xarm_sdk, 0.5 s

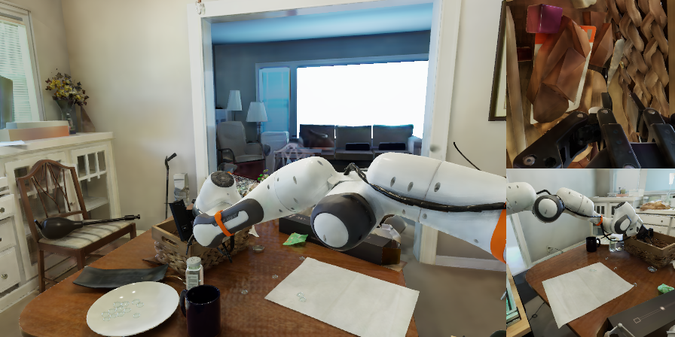R 894 -297 68, 59 -30 -75, 64 -40 66, 19. Camera 217 545 533, 45 -87 -20, -89 -46 -1
arm.set_servo_cartesian([894.4, -296.9, 68.1, 138.7, -2.4, 59.8])
arm.set_gripper_position(187)

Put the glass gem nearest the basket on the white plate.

arm.set_servo_cartesian([893.3, -295.2, 88.6, 139.0, -2.3, 59.8])
arm.set_gripper_position(193)
